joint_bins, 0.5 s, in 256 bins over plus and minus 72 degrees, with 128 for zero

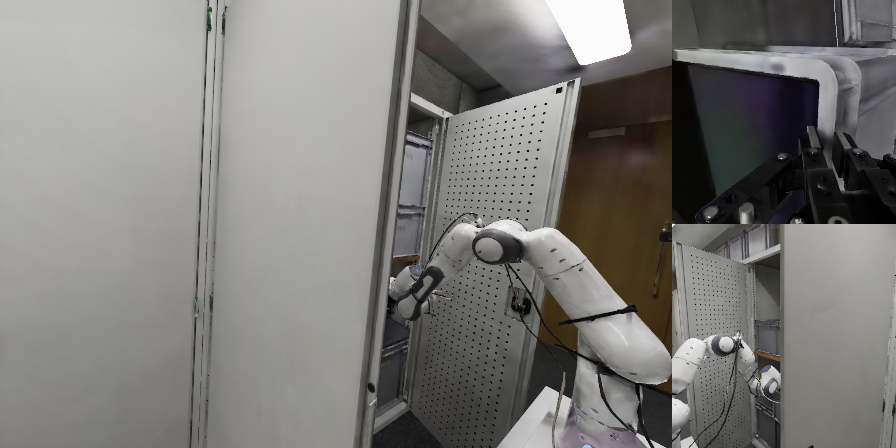R joints 21 39 -20 -114 1 190 -71, 751 9 326, 64 -13 -76, -75 13 -65, 14. Camera -48 903 832, 80 -59 -9, -58 -81 9

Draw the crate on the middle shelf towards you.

131 127 126 125 129 130 129 0
